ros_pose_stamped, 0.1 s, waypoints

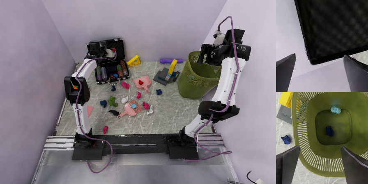R 389 -412 358, 71 -7 -70, -11 -99 -1, 75. L 650 296 237, 92 2 -39, -39 -3 -92, 88. Camera -122 7 858, 52 -3 -86, -2 -100 2
right_pose: {position: {x: 0.3889, y: -0.4125, z: 0.3578}, orientation: {x: 0.921, y: -0.054, z: 0.386, w: 0.015}}
right_gripper: {position: 0.0753}
left_pose: {position: {x: 0.6498, y: 0.2960, z: 0.2371}, orientation: {x: -0.601, y: 0.578, z: -0.390, w: 0.390}}
left_gripper: {position: 0.0875}

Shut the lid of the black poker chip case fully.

right_pose: {position: {x: 0.3680, y: -0.3842, z: 0.3630}, orientation: {x: 0.923, y: -0.066, z: 0.379, w: 0.014}}
right_gripper: {position: 0.0757}
left_pose: {position: {x: 0.6750, y: 0.2956, z: 0.2507}, orientation: {x: -0.584, y: 0.578, z: -0.405, w: 0.401}}
left_gripper: {position: 0.0882}
